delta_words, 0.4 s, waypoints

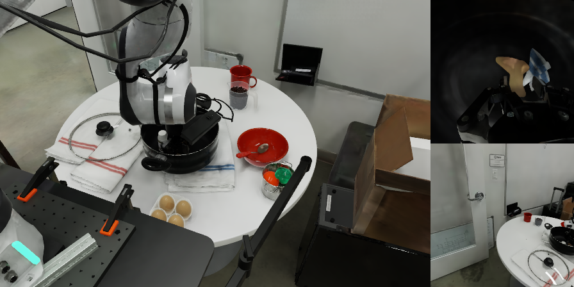R -106 729 731, -1 100 0, -60 -1 -80, 46. Camera 753, 1 68 73, 100 -1 0

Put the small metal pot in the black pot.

R up 81 near 1 tipaway 0 open 1
